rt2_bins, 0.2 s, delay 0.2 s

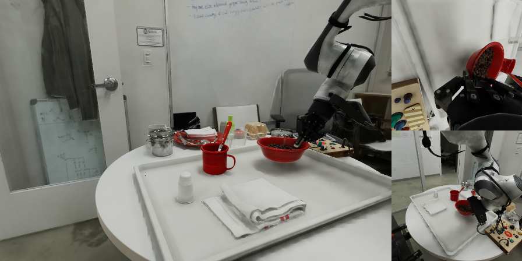R 570 -136 76, 10 54 -83, 21 81 55, 8. Camera 128 500 311, 85 -46 -25, -47 -88 -1

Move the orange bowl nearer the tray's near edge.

0 105 124 128 129 128 128 255
